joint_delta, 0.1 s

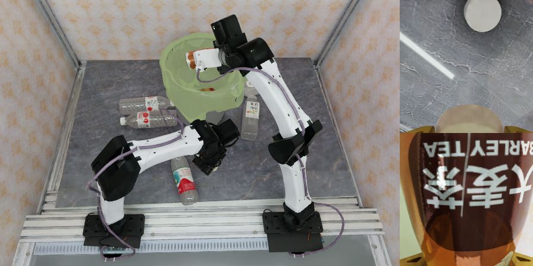R joints 34 123 146 -67 21 -79, 479 -61 327, 74 8 -66, 64 21 74, 37. L joints -56 106 83 -57 3 -106, 183 -32 91, 3 -16 -99, 73 -67 13, 36. Camera -151 37 947, 48 -3 -88, -2 -100 2

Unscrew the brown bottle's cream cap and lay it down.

R506593538570510284463 L477575547446470481464
